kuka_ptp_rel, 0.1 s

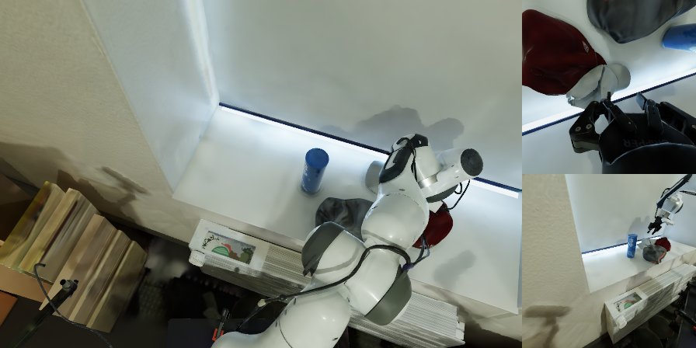R joints -42 42 -1 -81 28 132 -29, 617 -472 168, 37 13 -92, 45 84 30, 60. Camera 35 1 1278, 46 0 -89, 2 -100 1

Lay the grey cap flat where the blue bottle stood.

PTP_REL {A1 -0.62, A2 1.72, A3 0.05, A4 2.61, A5 0.16, A6 -1.09, A7 0.01}
GRIP(59.7)
